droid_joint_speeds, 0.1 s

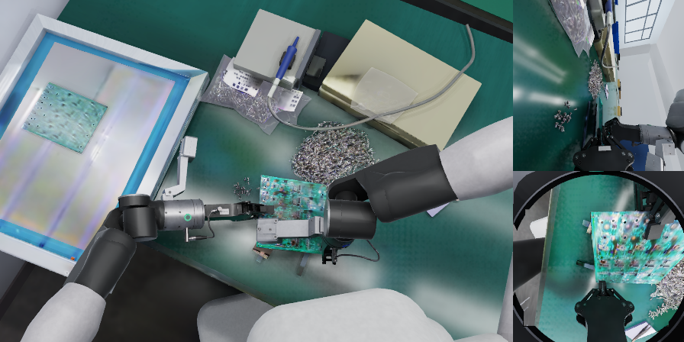R joints 89 32 -127 -119 104 52 -28, 237 -98 19, -2 -1 -100, 96 -29 -1, 0. L joints -27 42 58 -82 -101 53 -24, 326 2 54, -9 -94 -32, -8 -31 95, 2. Camera 110 74 1070, 28 -6 -96, -21 -98 0

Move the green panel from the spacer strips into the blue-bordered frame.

[0.06, -0.48, 0.01, 0.27, 0.38, -0.15, -0.08, 1.00, -0.23, 0.27, 0.28, 0.09, 0.03, -0.04, -0.38, 1.00]
